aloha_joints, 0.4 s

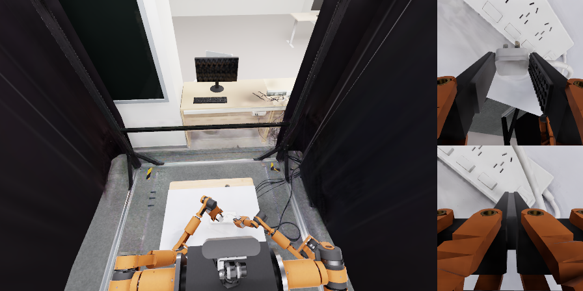R joints 119 -75 -139 -84 27 65 10, 402 -105 82, 38 28 -88, 58 -81 0, 0. L joints -100 -114 124 -77 -2 91 -76, 409 12 127, -5 -30 -95, 63 -75 20, 34. Camera -52 39 1511, 65 -3 -76, -5 -100 0
[-1.752, -1.995, 2.156, -1.349, -0.036, 1.596, -1.331, 0.47, 2.081, -1.302, -2.425, -1.465, 0.471, 1.142, 0.171, 0.00]

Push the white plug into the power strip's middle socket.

[-1.807, -1.971, 2.174, -1.304, -0.144, 1.571, -1.472, 0.00, 2.115, -1.364, -2.442, -1.300, 0.484, 1.050, 0.112, 0.00]
